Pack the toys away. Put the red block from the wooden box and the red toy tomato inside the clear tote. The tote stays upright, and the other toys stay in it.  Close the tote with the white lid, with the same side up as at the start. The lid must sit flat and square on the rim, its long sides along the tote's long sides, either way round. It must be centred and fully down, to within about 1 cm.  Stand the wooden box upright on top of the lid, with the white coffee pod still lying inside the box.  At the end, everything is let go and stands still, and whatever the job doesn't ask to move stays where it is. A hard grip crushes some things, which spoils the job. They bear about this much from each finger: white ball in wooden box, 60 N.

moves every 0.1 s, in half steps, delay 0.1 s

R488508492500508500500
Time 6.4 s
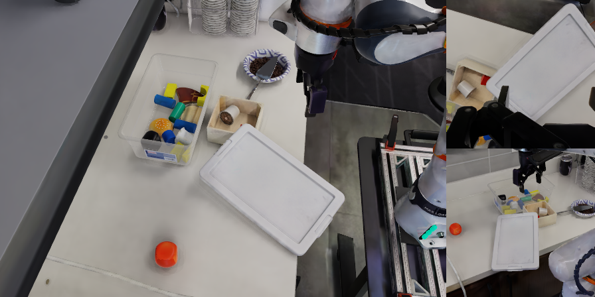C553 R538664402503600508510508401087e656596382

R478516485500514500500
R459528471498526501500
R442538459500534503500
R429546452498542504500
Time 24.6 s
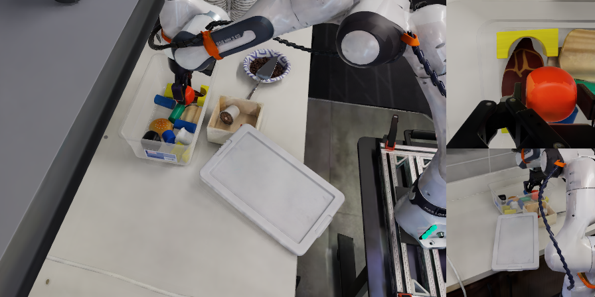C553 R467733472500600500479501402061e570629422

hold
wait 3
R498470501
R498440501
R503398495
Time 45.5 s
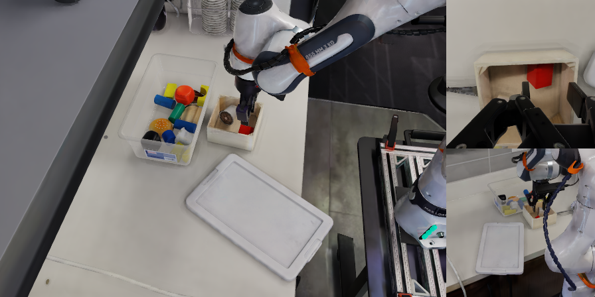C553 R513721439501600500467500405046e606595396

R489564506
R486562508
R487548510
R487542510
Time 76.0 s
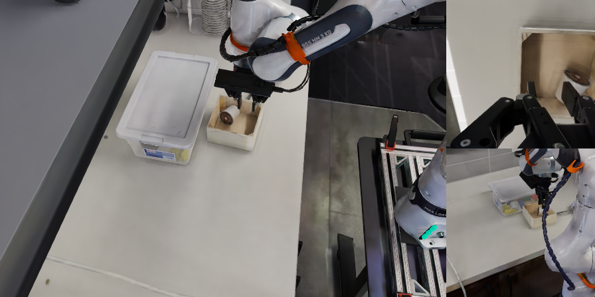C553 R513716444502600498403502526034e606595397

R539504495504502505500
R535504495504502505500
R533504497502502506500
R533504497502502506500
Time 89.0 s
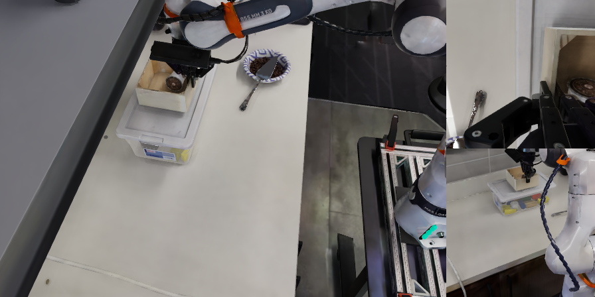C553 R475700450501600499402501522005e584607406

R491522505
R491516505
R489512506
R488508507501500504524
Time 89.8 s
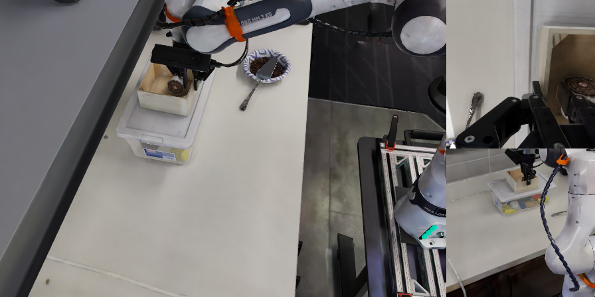C553 R475702450499600500402499522026e584607406

R497508502
R497508502
R496506501
R496504501
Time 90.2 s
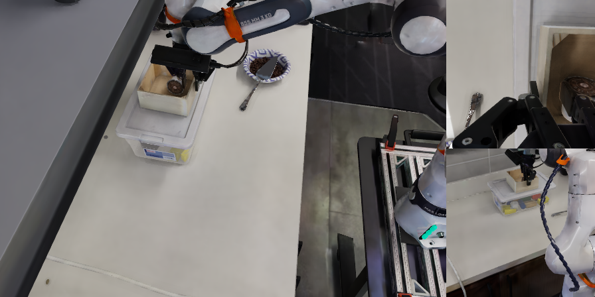C553 R475703451499600500402499522029e584607406

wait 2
R496496501
R497496500
R497496500
R497496500
hold
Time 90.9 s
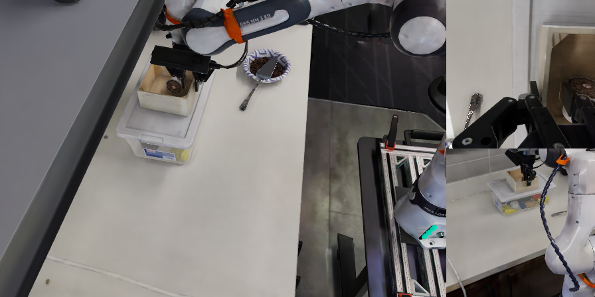C553 R474703451499600500402499522029e583608406

hold
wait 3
R503474500
R503444500
R513422497
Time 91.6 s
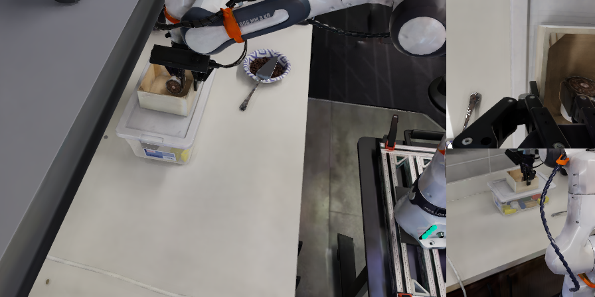C553 R474702451499600500402499522029e584608406

R526410495
R558426487499498498540
R585444481499498498540
R593464480499498498540
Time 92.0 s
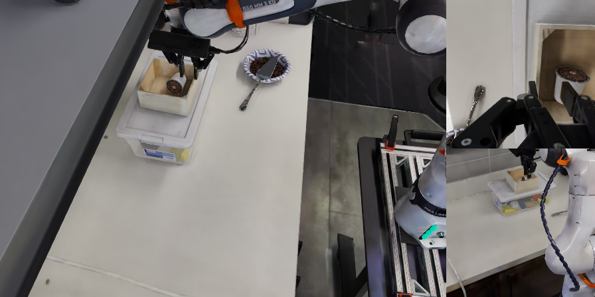C553 R475691451498600500402499522036e586605405

R611482476500498497540
R617492474500498497538
R617498474500498500530
R599500477501500502521
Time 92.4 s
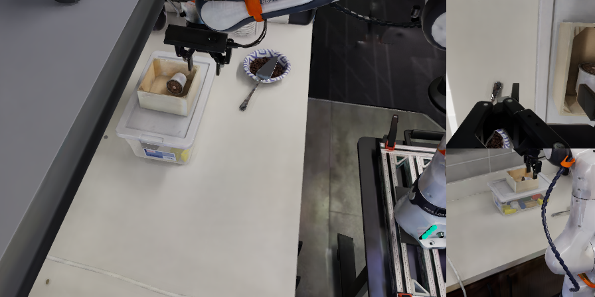C553 R484688449500600499402500522066e593601402

R589500480502500503512
R578500482
R569502484
R561502487
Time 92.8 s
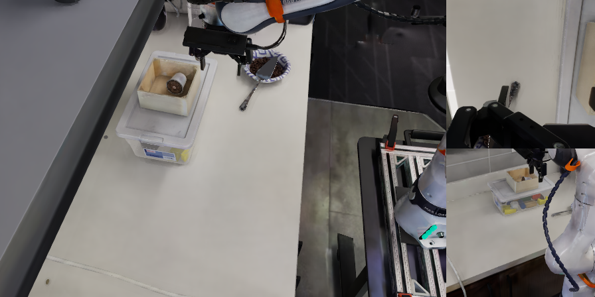C553 R496688447501600499402501522087e602596398

R553502489
R547502491
R542500492
R542500492
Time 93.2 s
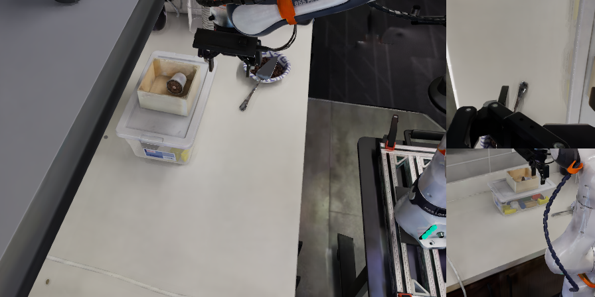C553 R500688446501600499402501522087e606595396

R541500493
R536500494
R532500495
R525500496
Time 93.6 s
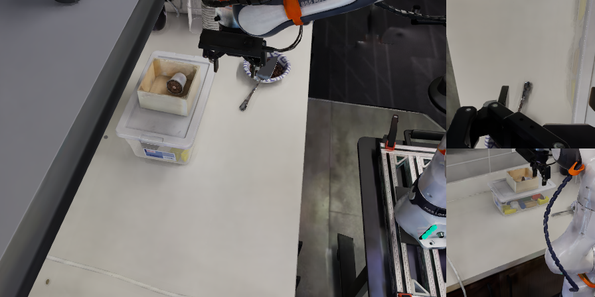C553 R503688445501600499402501522087e608594395

R522502495
R520502497
R519502498
R518500496
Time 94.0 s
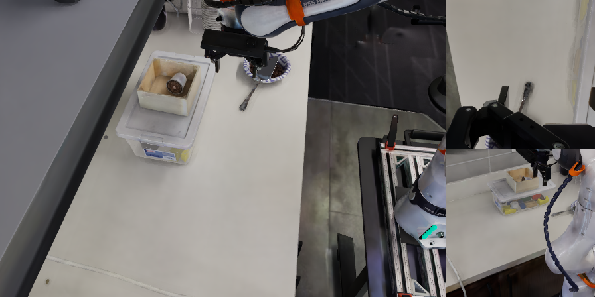C553 R504688445500600499402500522087e610594394

R513500497
R506500495
hold
hold
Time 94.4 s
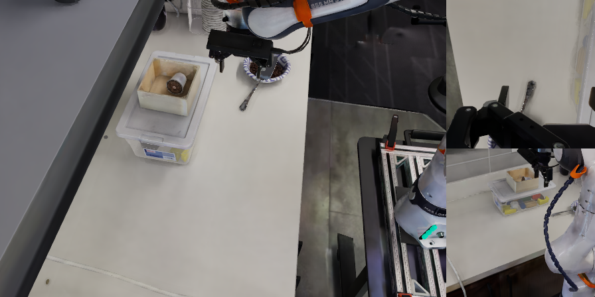C553 R506688445499600500402499522087e612593393

R496502501
R497500502
R497500502
R497500502
R497500502
R496500501
R496500501
R496500501
R496500501
R496500501
R496500501
R497500502
R497500502
hold
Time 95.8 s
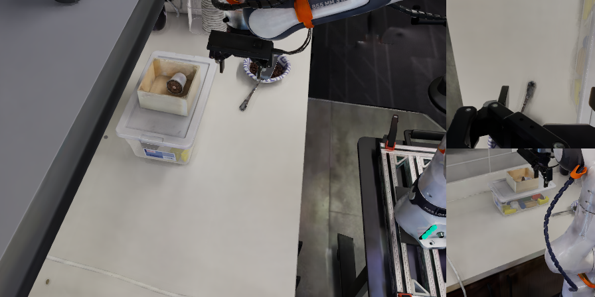C553 R507688445499600500402499521087e612593393

hold
hold
hold
hold
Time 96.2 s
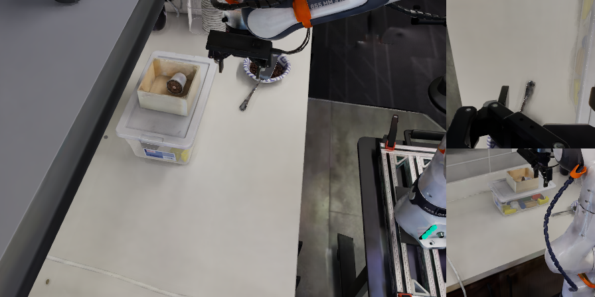C553 R506688445499600500402499521087e612593393

hold
hold
hold
hold
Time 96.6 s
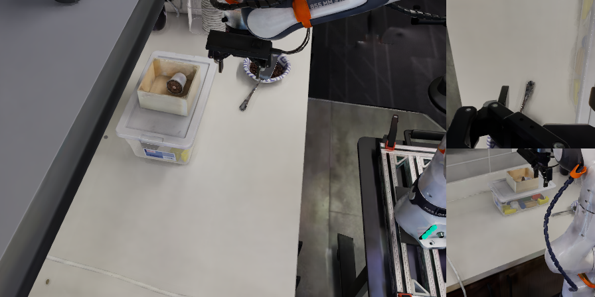C553 R506688445499600500402499521087e612593393

hold
hold
hold
hold
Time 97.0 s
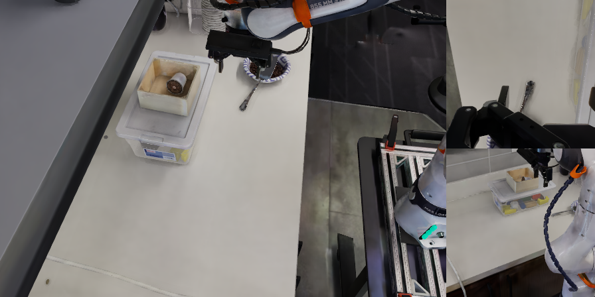C553 R506688445499600500402499521087e612593393

hold
hold
hold
hold
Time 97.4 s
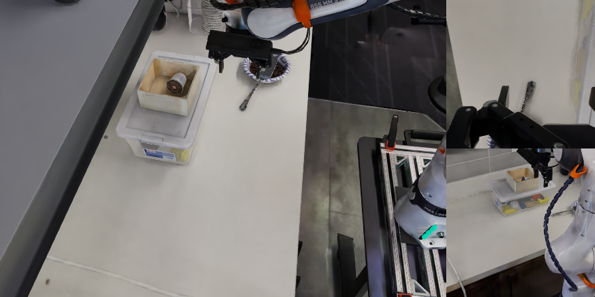C553 R506688445499600500402499522087e612593393

done
